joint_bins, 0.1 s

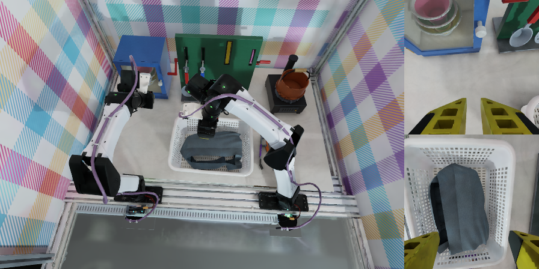R joints 57 117 132 -93 0 -32, 224 38 247, 12 19 -97, 99 -3 12, 75. L joints -3 75 66 -41 2 3, 357 283 212, 64 -7 -76, -10 -99 0, 14. Camera -182 30 944, 46 2 -89, 5 -100 0

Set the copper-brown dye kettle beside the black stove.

118 126 133 129 127 116 207 128 128 128 128 128 128 39
